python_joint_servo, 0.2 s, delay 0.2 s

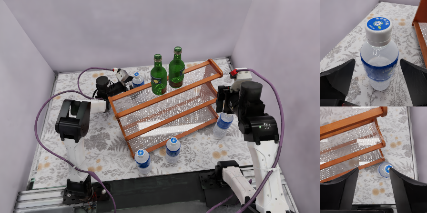R joints -1 47 71 -54 0 1, 230 -305 317, 87 -1 -50, -1 -100 0, 60. L joints -14 125 71 50 48 4, 506 49 131, 47 -88 -5, -88 -47 -3, 92. Camera -179 -27 953, 54 -3 -84, -9 -100 -2
right.servo_j([-0.017, 0.817, 1.236, -0.947, -0.007, 0.013])
right.gripper.move(0.060)
left.servo_j([-0.250, 2.181, 1.248, 0.871, 0.842, 0.072])
left.gripper.move(0.092)

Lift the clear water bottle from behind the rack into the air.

left.servo_j([-0.267, 2.223, 1.260, 0.864, 0.806, 0.047])
